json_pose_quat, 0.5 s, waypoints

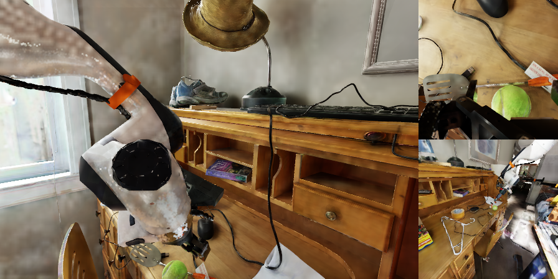R 534 -351 116, 52 35 -78, 21 -94 -28, 80. Camera 222 -675 459, 77 61 -19, 62 -78 2
{"arm": {"position": [0.534, -0.351, 0.116], "rotation": [0.167, -0.942, -0.058, -0.285], "gripper": 0.080}}

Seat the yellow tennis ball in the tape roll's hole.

{"arm": {"position": [0.476, -0.354, 0.114], "rotation": [0.040, -0.955, -0.147, -0.253], "gripper": 0.082}}
